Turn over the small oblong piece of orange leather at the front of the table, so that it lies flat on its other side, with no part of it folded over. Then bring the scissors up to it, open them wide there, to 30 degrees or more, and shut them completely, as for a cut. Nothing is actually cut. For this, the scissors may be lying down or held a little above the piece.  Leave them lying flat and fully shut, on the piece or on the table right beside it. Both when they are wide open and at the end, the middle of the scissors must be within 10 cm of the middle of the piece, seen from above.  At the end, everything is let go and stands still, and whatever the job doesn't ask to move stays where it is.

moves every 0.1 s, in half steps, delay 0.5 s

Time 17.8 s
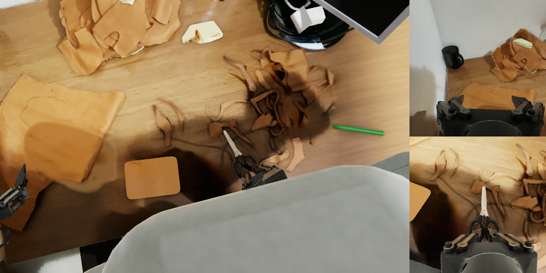C579 R520762279472585545586501551014e619664279 L398715278495558581600504503090e436675136

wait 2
R486490498500488500490
R470480496500474500490
R448472493500462500490
R437470491500456500490
R427472490500452502490
R423478489502452502490
R420492491502452502490
R419502489500450502490
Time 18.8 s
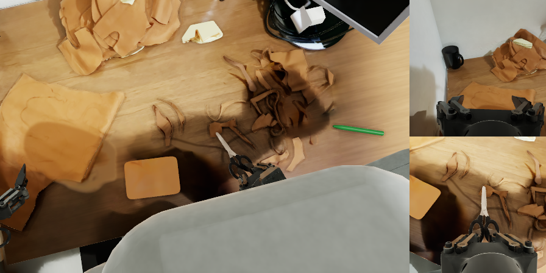C579 R517760278467585541579501562014e619662280 L398715278495558581600504503090e436675136

R432526495502450502490
R442544498502452502490e445486563
R468560500502460500490e448482559
R479558505504464501490
R494550501502480498490
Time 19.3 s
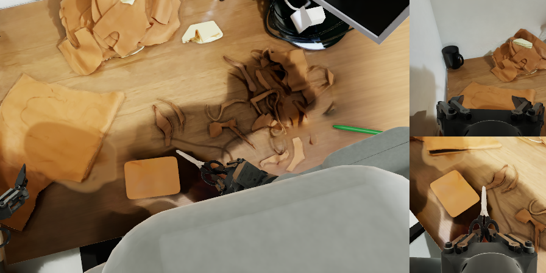C579 R498756274452586520542502591014e613660289 L398715278495558581600504503090e436675136

R498538502500494498490
R497524495e477502517
R499518494e479496517
R498508498
R500506498
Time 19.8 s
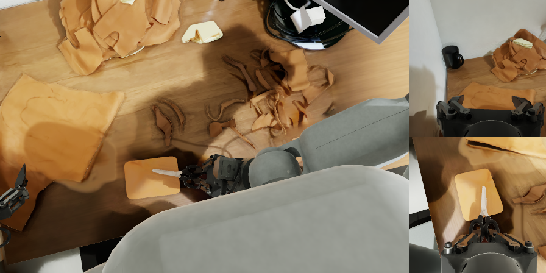C579 R490767273447585506512501599013e604658299 L398715278495558581600504503090e436675136

R500504498
hold
hold
hold
hold
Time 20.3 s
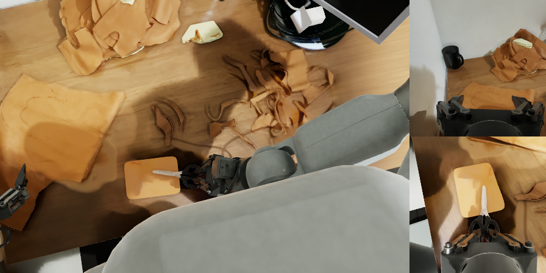C579 R490771274447585505510501599013e600659302 L398715278495558581600504503090e436675136

hold
R500500498500500500540
R500500498500500500540
R500500498500500500540
R500500498500500500535
R500500500500500500522
R500500500500500500512
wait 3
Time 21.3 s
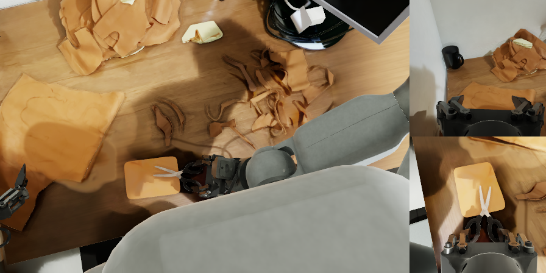C579 R490772273447585505510501599056e600659302 L398715278495558581600504503090e436675136

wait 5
R500500500500500500460
R500500500500500500460
R500500500500500500460
R500500500500500500460
R500500500500500500468
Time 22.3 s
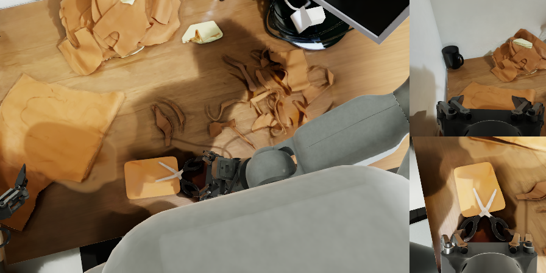C579 R490772273447585505510501599073e600659302 L398715278495558581600504503090e436675136

R500500500500500500483
R500500500500500500485
R500500500500500500485
R500500500500500500485
hold
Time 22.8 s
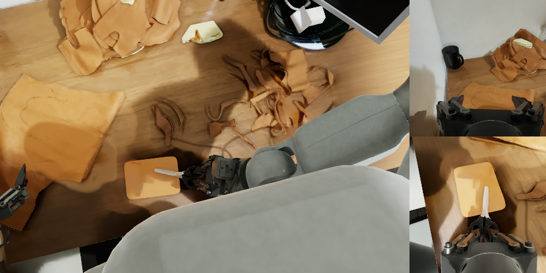C579 R490772273447585505510501599016e600659302 L398715278495558581600504503090e436675136

hold
hold
hold
R500500500500500500514
R500500500500500500507
R500500500500500500505
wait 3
R504484501
R508468499
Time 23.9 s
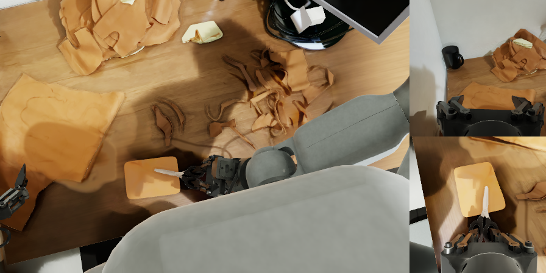C579 R490772273447585505510501599023e600658302 L398715278495558581600504503090e436675136

R524438499
R542418500
R550408501500502502527e567414471
R552408503500502500527e568408461
R531442508502502500519
R511476510
R503498505
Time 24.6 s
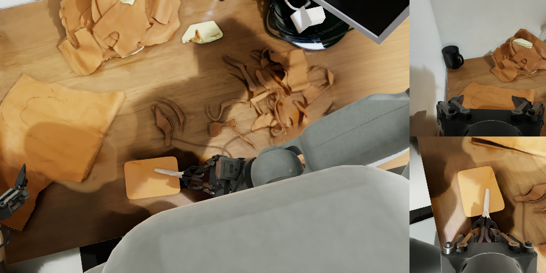C579 R493764272447585504509501600023e604654300 L398715278495558581600504503090e436675136

hold
hold
hold
hold
hold
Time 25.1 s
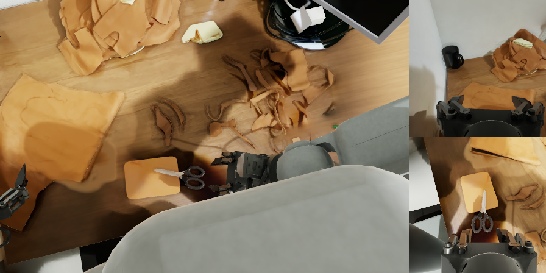C579 R500750272447585504510501599049e615641294 L398715278495558581600504503090e436675136

hold
hold
hold
hold
hold
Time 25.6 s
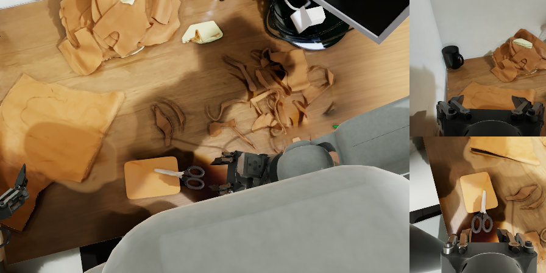C579 R500750272447585505510501599049e615641294 L398715278495558581600504503090e436675136

hold
hold
hold
hold
hold
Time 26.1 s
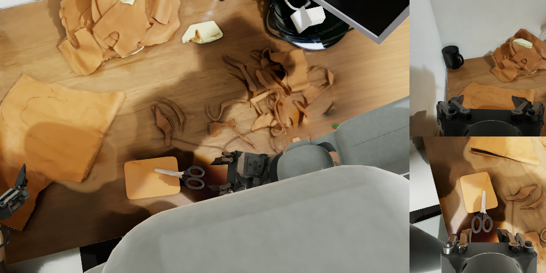C579 R500750272447585505510501599049e615641294 L398715278495558581600504503090e436675136

done
